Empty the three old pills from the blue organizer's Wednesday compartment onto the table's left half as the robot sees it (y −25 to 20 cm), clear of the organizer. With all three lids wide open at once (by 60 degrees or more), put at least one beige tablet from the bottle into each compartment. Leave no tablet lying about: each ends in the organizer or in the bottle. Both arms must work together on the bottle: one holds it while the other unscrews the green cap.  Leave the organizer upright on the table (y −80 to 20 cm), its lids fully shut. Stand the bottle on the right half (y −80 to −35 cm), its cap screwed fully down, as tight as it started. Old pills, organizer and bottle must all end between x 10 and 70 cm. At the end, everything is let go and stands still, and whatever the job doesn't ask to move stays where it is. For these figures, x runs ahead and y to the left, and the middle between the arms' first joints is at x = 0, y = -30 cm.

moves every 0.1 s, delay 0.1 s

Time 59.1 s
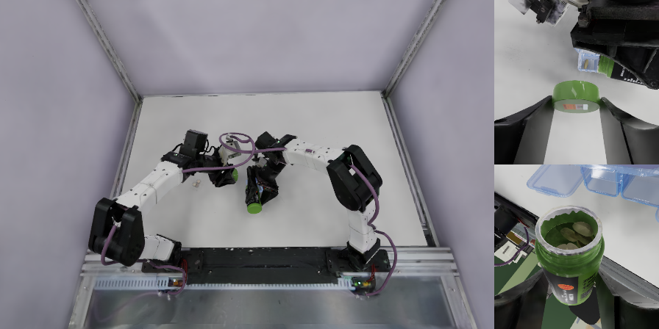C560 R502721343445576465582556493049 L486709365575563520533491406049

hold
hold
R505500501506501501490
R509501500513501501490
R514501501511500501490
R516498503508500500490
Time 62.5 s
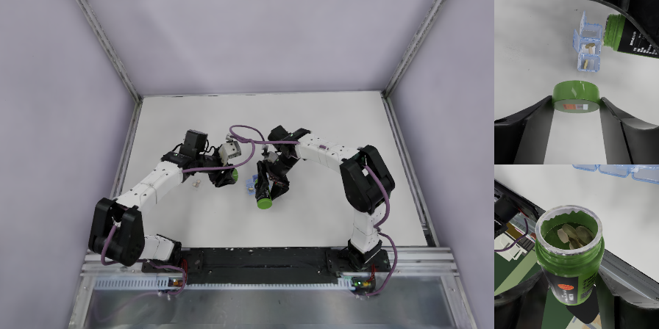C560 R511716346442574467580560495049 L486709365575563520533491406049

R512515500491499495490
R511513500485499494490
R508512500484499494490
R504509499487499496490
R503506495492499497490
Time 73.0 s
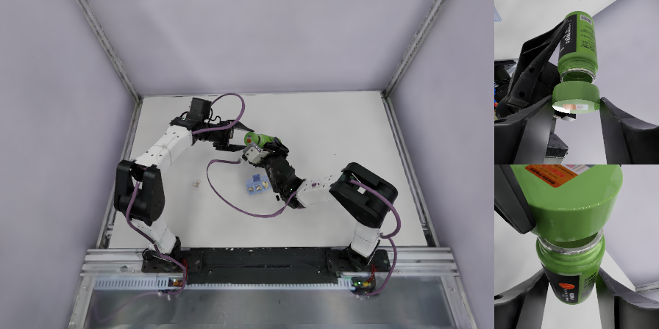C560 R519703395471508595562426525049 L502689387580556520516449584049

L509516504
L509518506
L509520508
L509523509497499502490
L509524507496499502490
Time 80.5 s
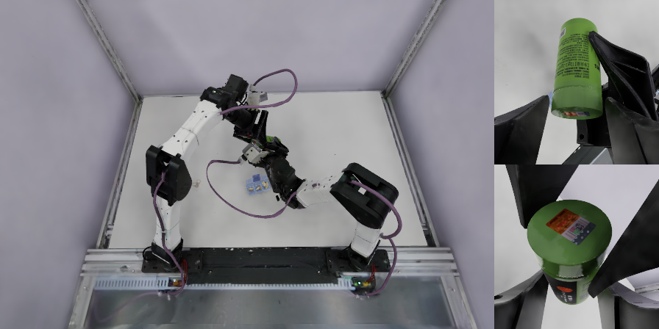C560 R519702395471507595563426524050 L510694388562578509570450449062

R501503501
R500502501
hold
R499502500
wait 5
L493491498499499499500
L486483495498499498500
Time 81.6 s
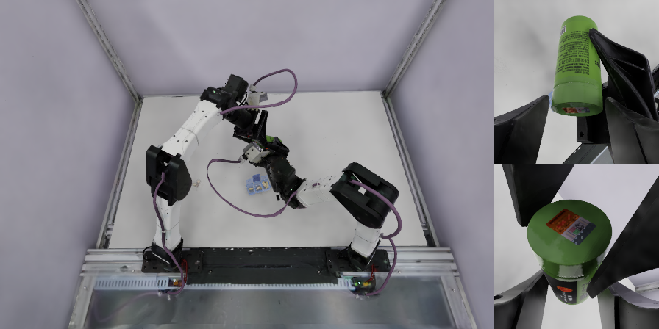C560 R519703395472507596563426524050 L509694388562578509571450450062

L481476492493494495506
L480471488488489492506
R511511505499501502490 L482468487485485491505
R523520511498502504490 L482465486484483490500
R527523512498502504490 L486468486487485491500
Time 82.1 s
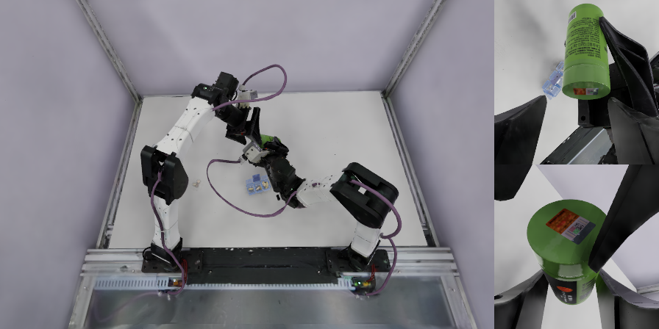C560 R520703397472507596564427524050 L502690388563577507574442466068

R531525513496500508490 L490470483485485490500
R527523512495498513490 L492473480482485489500
R526518515493497519490 L492481483484486488500
R526516517492498523490 L492486488489486487500
R524516516490498525490 L495492490498492488500
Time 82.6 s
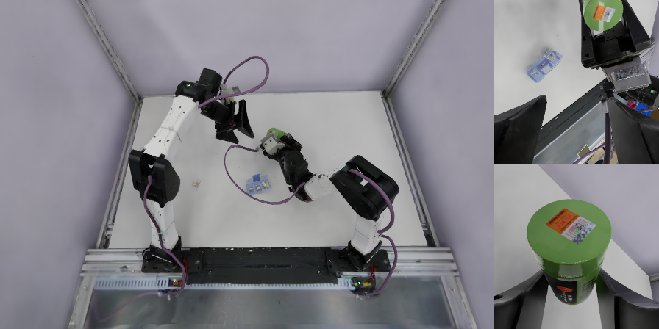C560 R535710406476509597575439524049 L496685386568573507574433490068

R521516515489497526490 L499492493508497487500
R520517515489496527490 L503496492518504488505
R519518515488496526490 L504502491525508489505
R518518516488496526490 L506507489529511490505
R516516517488496527490 L508509489532514491500
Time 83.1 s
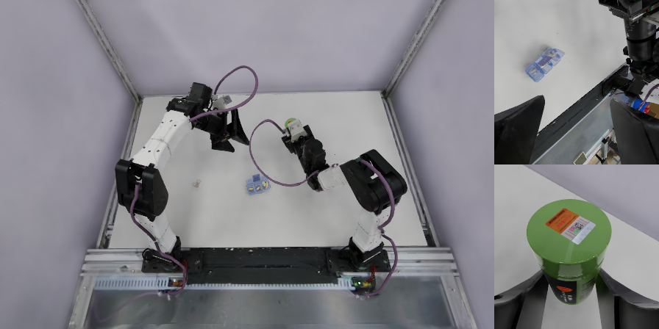C560 R547715414476512596591467527049 L493690380573567515569429484073

R512514518489496525490 L509510489534516491500
R510514517490496524490 L511511488534518491500
R503520511492496519490 L510511487535518492500
R499525507494495515490 L511511486535519492500
R494527502497495510490 L510510486535519492505
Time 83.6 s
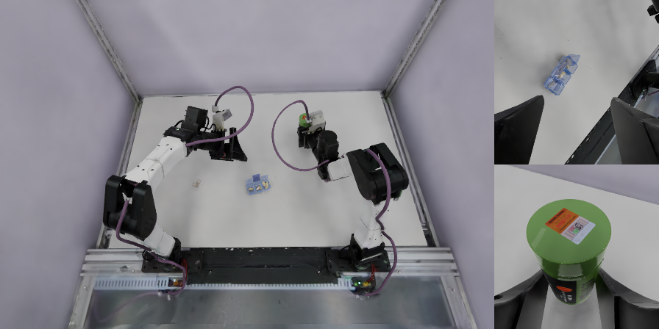C560 R555723421474518595596494527050 L492700375578558523561436453074

R493522501500496506490 L509510486536518491505
R493512502504497504490 L508510487536518491505
R494505503506497503490 L508510486536518492500
R495500502505498503490 L507508488537518492500
R496500501503498502490 L506507489537517492500
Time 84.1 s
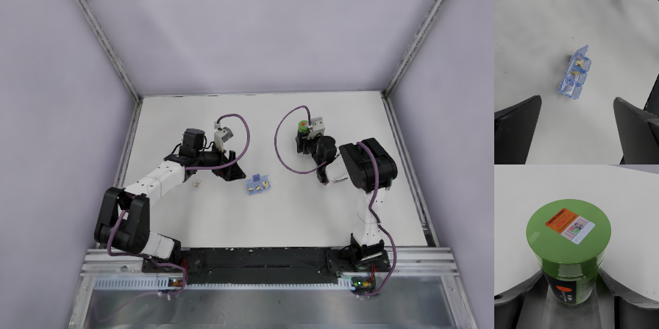C560 R554731421471517594596499529050 L491712368585545527548456424080

R497500499 L504511488536517492500
R497500499 L503513488535516493500
R497500499 L502513489535516493506
R497500499 L501514490534514494506
R497500499 L507516489530514495505
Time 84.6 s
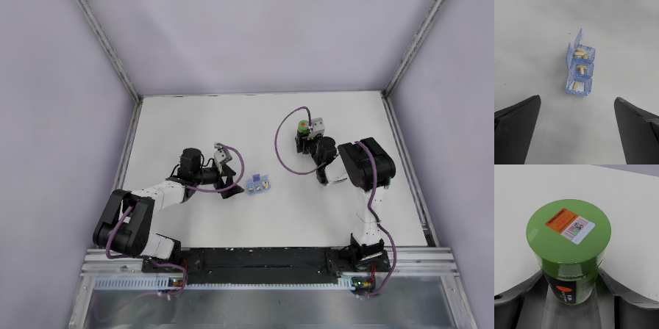C560 R553731422471517594595500530050 L491722363591533526533481408085

R498500499 L514517487526514495500
L518516492520510497500
L519516496515506498500
L515508497512503498500
L514503503510501498500
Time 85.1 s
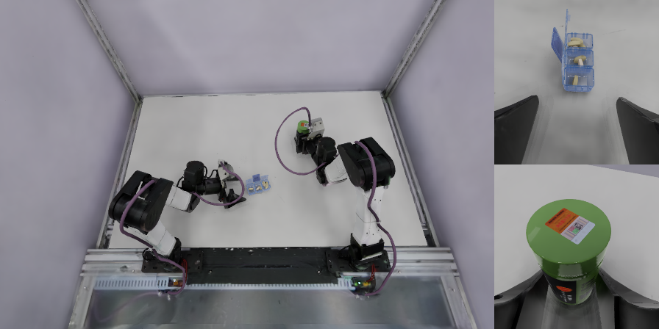C560 R553731421469516594595500531050 L495730362593529523526494404086

L514499506508500497500
L516499506506500498500
L516499507505500498500
L514494508504500497500
L512495505503500497500
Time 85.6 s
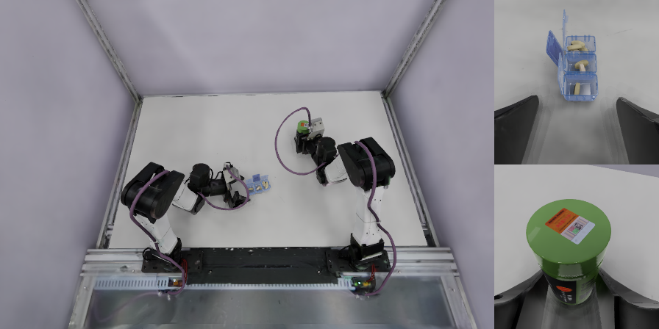C560 R553731421469516594595500531050 L498732364593528525526500403086

L511498501501501498500
L512500498500502498500
L512501497499502499500
L511501497
L509499497
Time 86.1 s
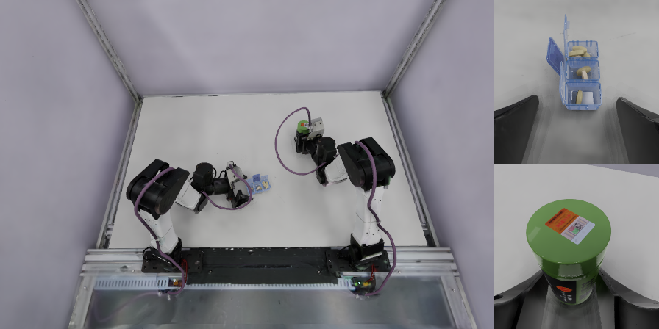C560 R553731421469516594595500531050 L501734364593528524525499403086

L507499498
L506497499
L506496499
L506496499
L506496498
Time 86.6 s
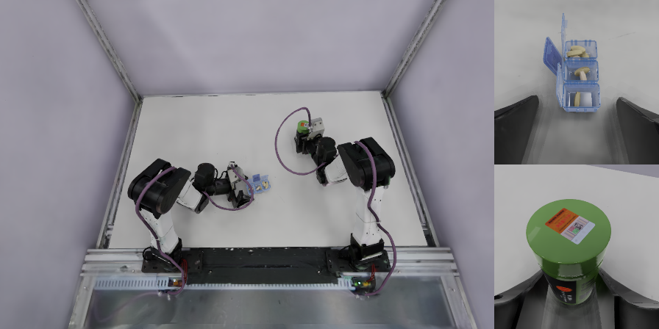C560 R553731421469516594595500531050 L501734364593529524525499403086

L505496499
L503497499
L501498500
hold
hold
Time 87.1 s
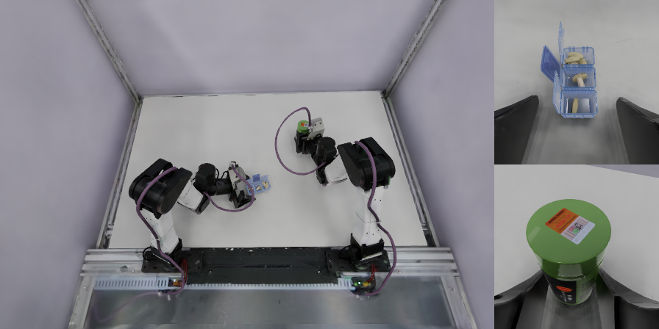C560 R553731421469516594595500531050 L502733364593527524525499403086

hold
hold
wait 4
R500498499500500500522 L499501499499501500460
R500495499500500500522 L499501499499501500460
R500493500500500500537 L500501499499501500460
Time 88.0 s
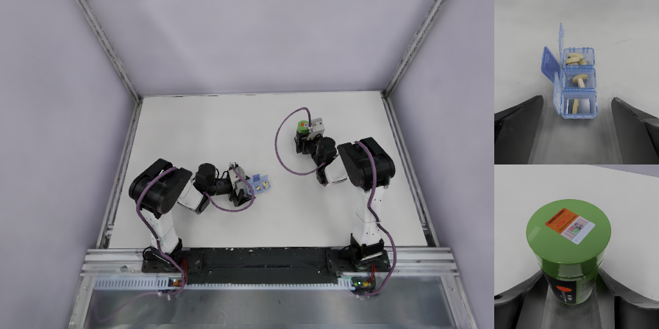C560 R553731421469516594595500531068 L502733364593527524525499403048

R500492499500500500519 L500501499499501500460
R504498486496500499512 L500501499499501500460
R509504473493500498500 L500501499499501500461
R510507470492500498500 L500501499499501500462
R510502466487500496500 L501501498499501500462
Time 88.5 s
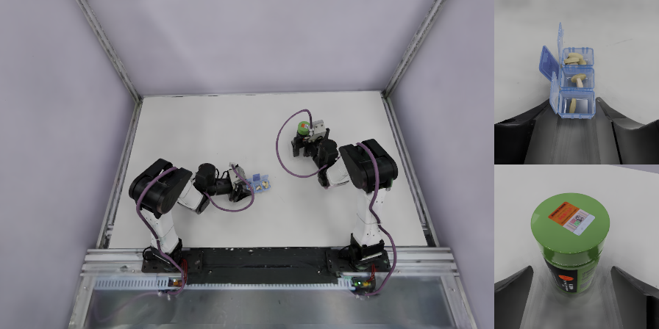C560 R555731415470519593595500531086 L503733364594527523524499403039

R510496464483501494500 L500501498
R510493461481501494500 L500501498
R500488463478502491493
R490496462473504488493
R479505461468505486482
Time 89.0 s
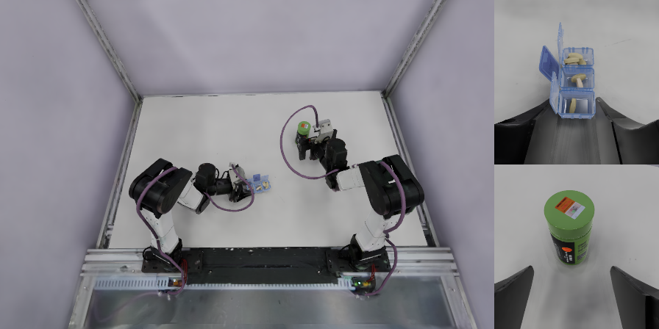C560 R557722405473532591596499529080 L503733364594526523524499403039

R469502464468504487487
R482506472475505489491
R485513471474506488486
R482517469473506488486
R481511475477505489490
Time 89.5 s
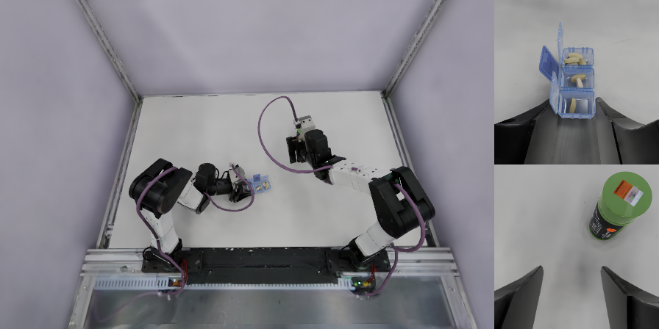C560 R545720397479556580596497528055 L503733364594526522524499403039

R472506476478503490486
R475507474477504490487
R479505476479504490491
R474501477481504491486
R472502476482504492487
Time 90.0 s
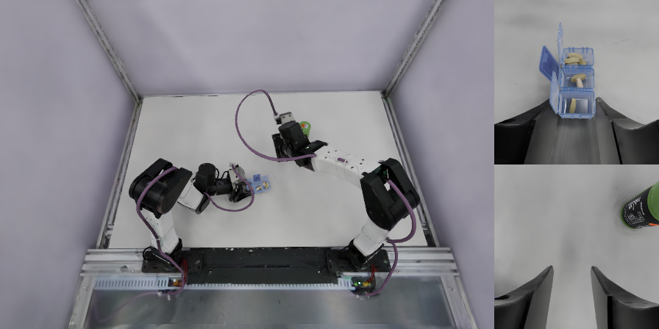C560 R531718393482571569596497528038 L503733364594526522524499403039

R475502479484504492491
R472504481487504494495
R471505482489504494495
R474505485492504495500
R475508485494503496500
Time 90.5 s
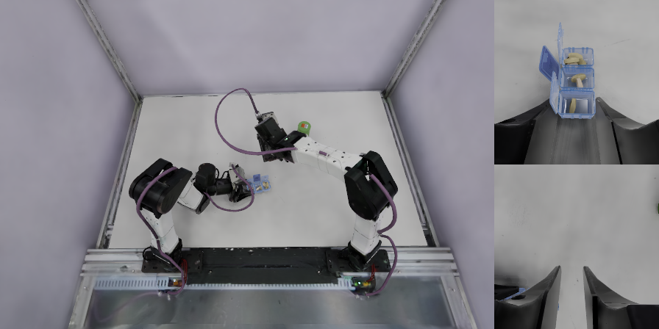C560 R515717390483578561596499527024 L503733364594526522524499403039

R481509485496503496500
R483509488498503497500
R486506491499502497500
R491507492499502497500
R495506493
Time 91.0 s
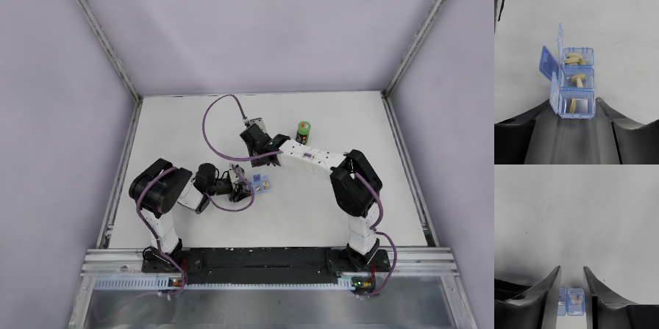C560 R508722386484580558596500526024 L503733364594527522524499403039

R497506494499502498500
R498507493
R499510492498501497500
R501513490497500497500
R502516488497500496500
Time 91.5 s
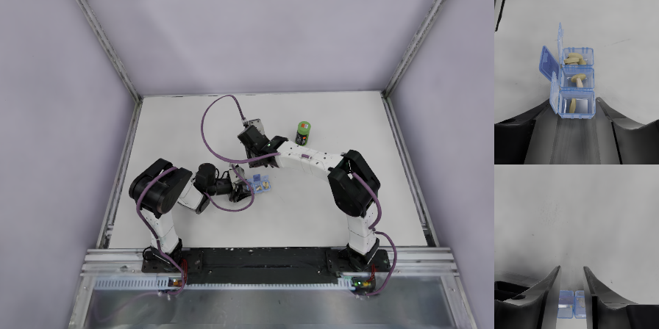C560 R506722386482578560597502525024 L503733364594527522524499403039

R503516488497500496500
R504514488496500495500
R503512489497500495500
R504511490497500495500
R504510490497500495500
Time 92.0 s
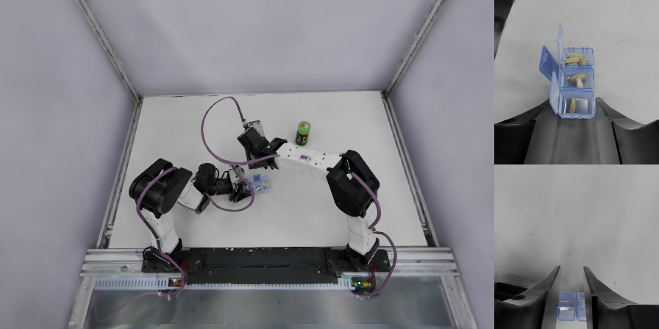C560 R505723386482578560597503525024 L503733364594527522524499403039

R505510490497500495500
R506510490497500495500
R507508492497500495500
R507506495497500496500
R505503498498500497500
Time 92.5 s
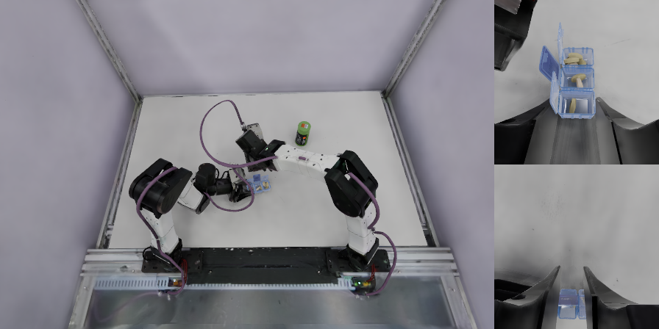C560 R506726383484580558597500526024 L503733364594527522524499403039

R503500499
R501498501
R499496502
R498496503
R498496503
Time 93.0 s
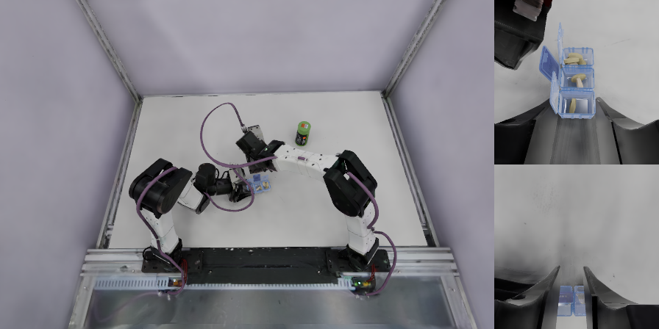C560 R507726383486581556597499525024 L503733364594527522524499403039

R498496503
R498496503
R498496502
R498496502
R497496502
R498496502
R498496502
R498497502
R498497502
R498497501
R498498501
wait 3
R502495487502500501500
R505491473503500502500
R508492465503500502500
R510493461
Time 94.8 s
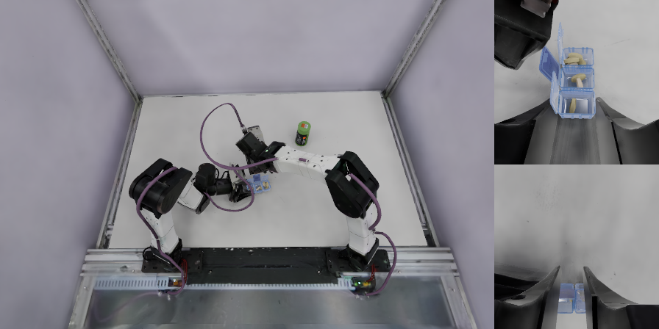C560 R507725378485580557596499527024 L503733364594527522524499403039

R508499468502502503500
R510509472501503502500
R510518476500503501500
R508522479
R507529484499502499500
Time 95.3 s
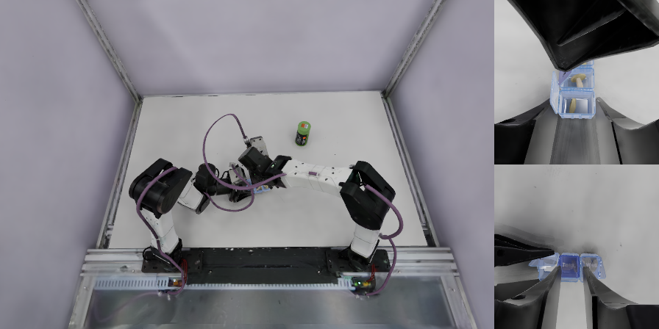C560 R508726368482579559596501528024 L503733364594527522524499403039

R508535488498502498500
R509534491497502497500
R510534492497502496500
R512530491496502495500
R513526490496502495500
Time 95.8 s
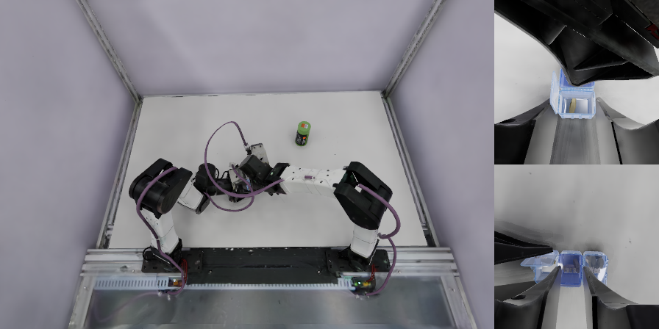C560 R508731367482578559596501527024 L503733364594527522524499403039

R513513490496502496500
R512503490497502496500
R504491493498501500500
R496480496499500503500
R494476498501493509492
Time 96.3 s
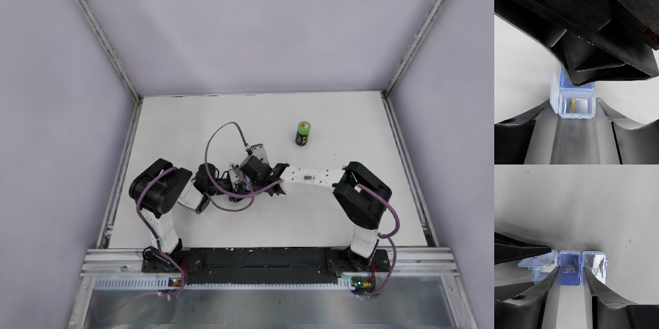C560 R509731367483579559596501527024 L503733364594527522524499403039

R492474500503487515492
R495478499503482518488
R499486499503479519493
R499495503503479516486
R496499504503480514490
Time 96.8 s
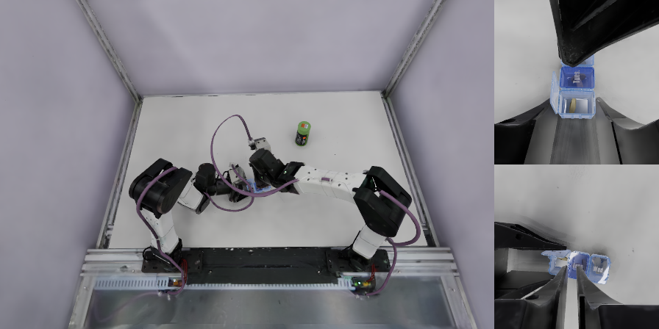C560 R507722369457570557588518543002 L503733364594527522524499403039

R488500509502483510500
R485500512501487507500
R484502513501491504500
R485504512500493503500
R486504509500495502500
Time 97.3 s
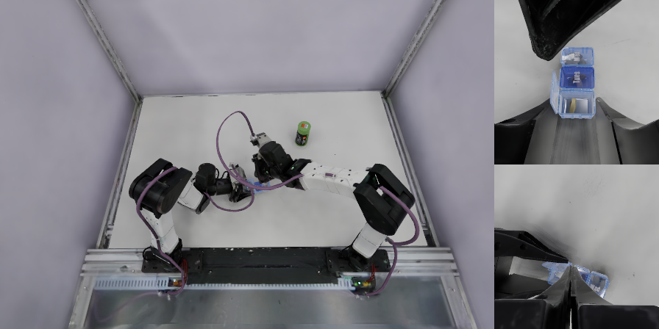C560 R504722373448566554582522552000 L503733364594527522524499403039

R488504506499497502500
R488505505
R488506504499499500500
R488507503
R487507502
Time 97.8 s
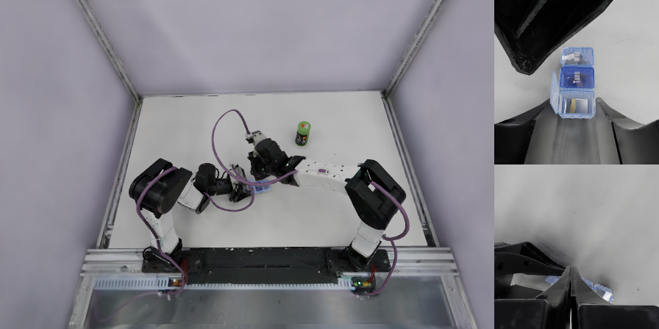C560 R500722376447566553582522553000 L503733364594527522524499403039

R491507501
R493507499
R495505498
R496504498
R496504498
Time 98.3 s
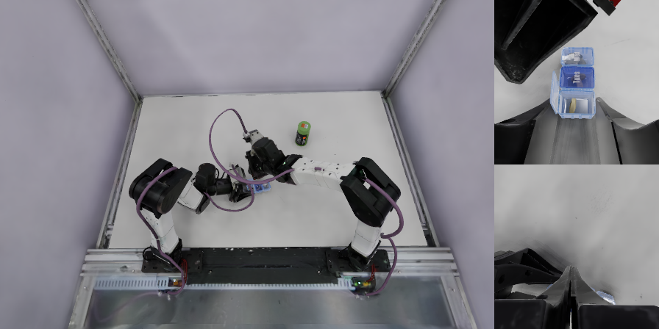C560 R499724377447567553582522553000 L503733364594527522524499403039

R496504498
R496504498
R497502499
R497500500
R498498500
R499499500
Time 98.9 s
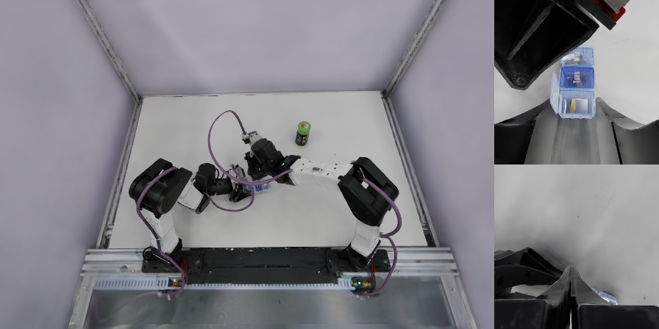C560 R499724376447567552581522554000 L503733364594527522524499403039

hold
hold
hold
R504501489
R508502478500501500500
R510505473
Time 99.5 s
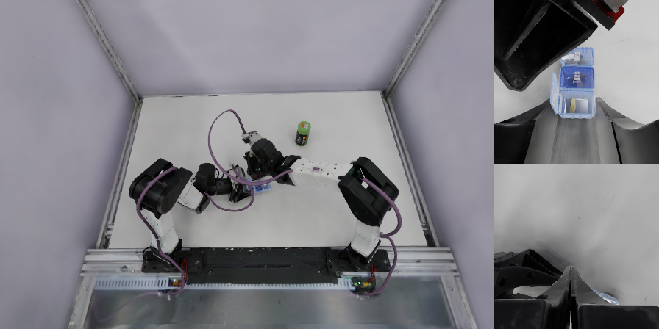C560 R498725374446566552581523554000 L503733364594527522524499403039

R514506472
R514506475
R515512472500501499500
R515520471 L500500500500500500514
R515527471497499497500 L500500501500500500512
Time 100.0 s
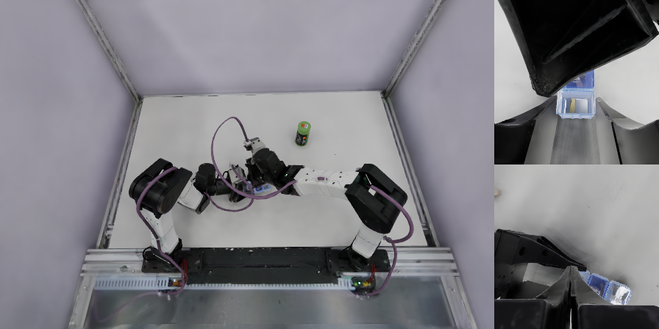C560 R499723368445561556581524554000 L503733364594527522523498403039

R515538476495499495500 L500500500500500500511
R514541484496500495500 L503494505503500499500
R512537490496500495500 L503493506504500498500
R513535491496500495500 L503493506504500498500
R517532489495500493500 L502493507504500498500
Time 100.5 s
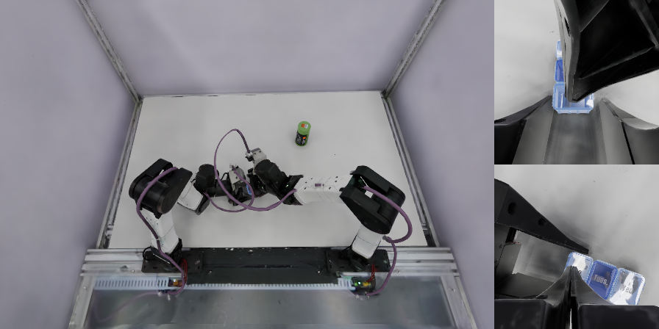C560 R498731365443562555580525554000 L502735362593529521524496403050

R521534485494500491500 L503493506504500498500
R521523485493500490500 L503493506504500498520
R521511486493500490500 L503493506504500498520
R526499489494501488500 L503494505503500498531
R532487492495502487500 L503494504503500499518
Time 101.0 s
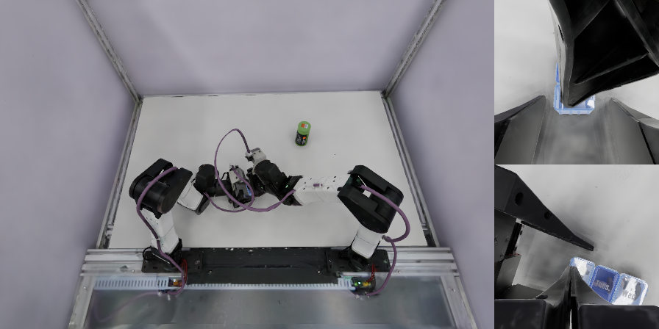C560 R499731364444563554580525554000 L502734363593528522524497403074

R541479496497504486514 L500492503502500499512
R546473502500506487509 L496489501
R546477504502507488508 L494489500
R551481504503507487508 L489486498
R551486502503507486510 L485486496
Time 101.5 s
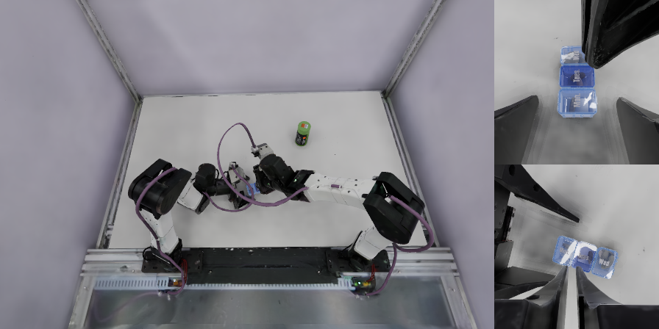C560 R511720363453568557585517549015 L502731364594526524525499403086

R550487501503506486508 L482488494
R541492500502505488500 L485494490
R538496500501504488512 L483499485497503501500
R535499499501503489512 L482502483496503502500
R533498500501503490508 L481501483496502502500
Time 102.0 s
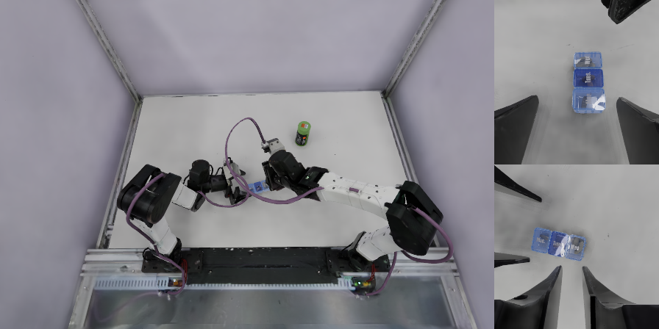C560 R520716364461569561588509546030 L497727365593526526526500404086

R531496501502503492500 L483499484497503501500
R528497500502503492500 L486500484497503501500
R527500499501503492500 L487503483496503501500
R526502499500503492500 L487504483496503501500
R526502499500503492500 L488502484497503501500
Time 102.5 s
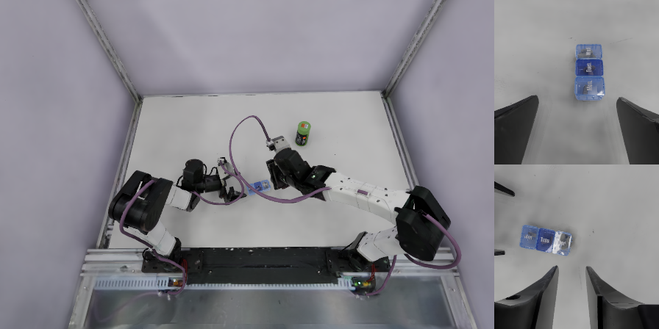C560 R524713364464569563589506544030 L493726364593526526527500404086

R526501499501503492500 L488502485497503500500
R522501499501502493500 L491503485497503500500
R520502499500501494500 L493504485497503500500
R518505499500501494500 L495505485497503501500
R517506498499501494500 L495504486497503500500
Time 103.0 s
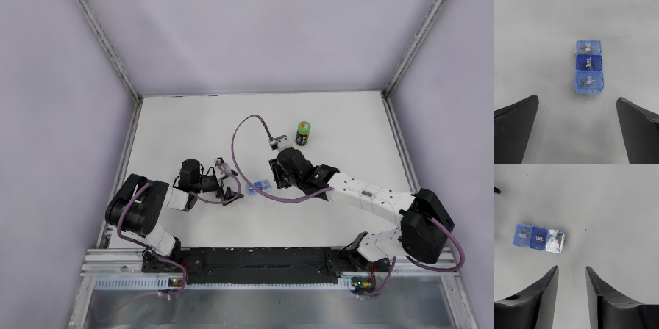C560 R526711365466569564590504543030 L492725364593526525526500404086

R516506497499501494500 L495504487497502500500
R516506497499501495500 L496503487498502500500
R514505498499501495500 L496503489
R511505498499501496500 L498501493
R507507497499501497500 L499501497
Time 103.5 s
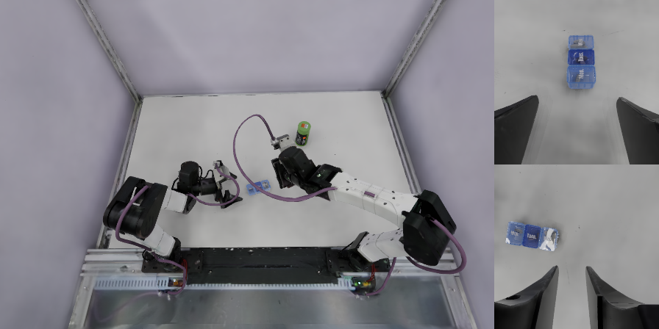C560 R529711365468569565590501543030 L491726361594526523525499403086

R504507497
R502504498
hold
R498499501
R498499501
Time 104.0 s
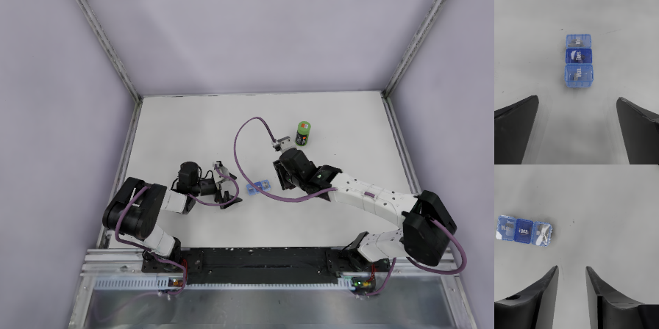C560 R530713364470571564591499542030 L490726360594527523524498403086

R498499501
R498499501
R498499501
R498499501
R498499501
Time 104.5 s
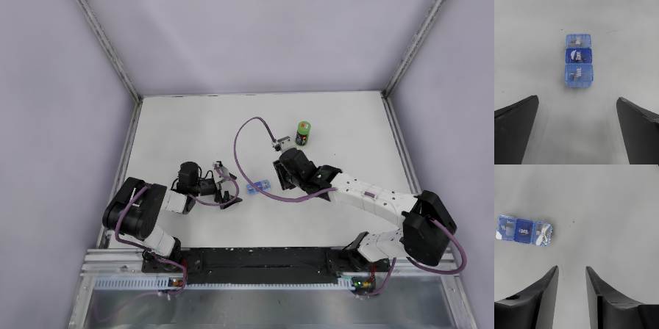C560 R530713364470571564591499542030 L490726360594527523524498403086

R498499501
R498499501
R498499501
R498499501
R498499500
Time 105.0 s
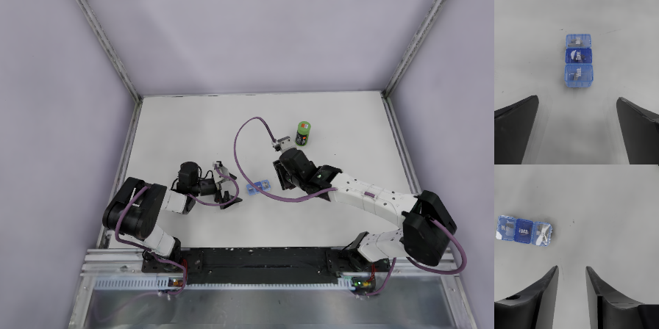C560 R530713364470571564591499542030 L490726360594527523524498403086

hold
hold
hold
hold
hold
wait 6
done
